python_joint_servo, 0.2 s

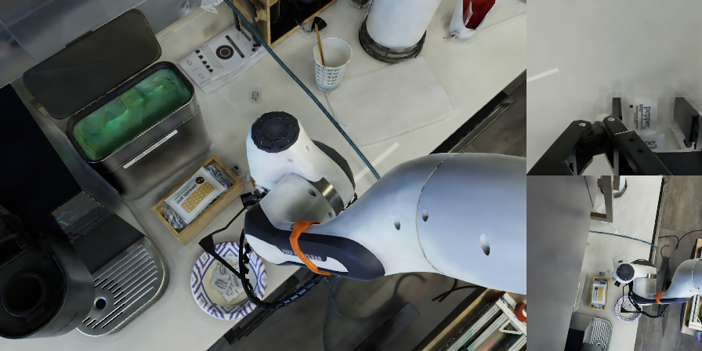R joints -2 16 8 -131 -5 147 25, 529 50 14, -1 -1 -100, 28 96 -1, 52. Camera 335 209 837, 30 -20 -93, -59 -80 -2
arm.servo_j([-0.041, 0.276, 0.134, -2.281, -0.093, 2.561, 0.436])
arm.gripper.move(0.052)

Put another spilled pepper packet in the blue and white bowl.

arm.servo_j([-0.049, 0.271, 0.136, -2.297, -0.087, 2.583, 0.411])
